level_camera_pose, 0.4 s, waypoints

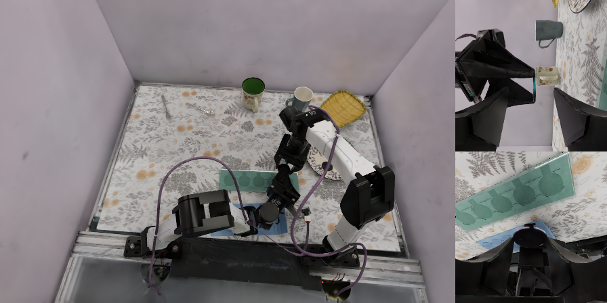R 207 803 364, -1 100 2, 89 1 -45, 45. L 200 810 343, 60 -1 80, 0 100 1, 63. Camera 937, 0 88 47, 100 0 0
R552701341499600502589501455045 L550702336560499580500600501063

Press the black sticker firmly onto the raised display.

R552701341499600502589501455038 L550703336561500580500600501055
